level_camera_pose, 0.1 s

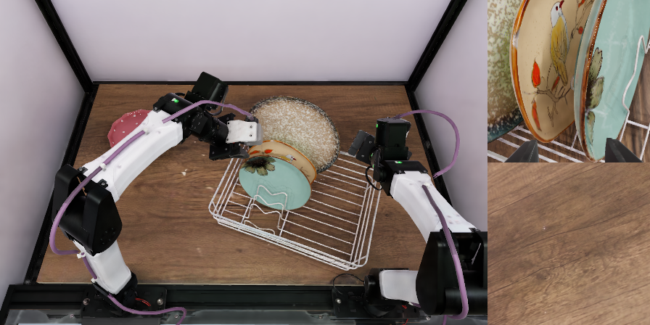R 349 778 541, 22 66 72, 90 15 -41, 88. L -2 716 497, 61 78 13, -4 19 -98, 31. Camera 935, -1 84 54, 100 1 0
R587694385522566572590515459088 L499679374561578513496519402031

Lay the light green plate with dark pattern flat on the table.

L501681374561578513496519402032
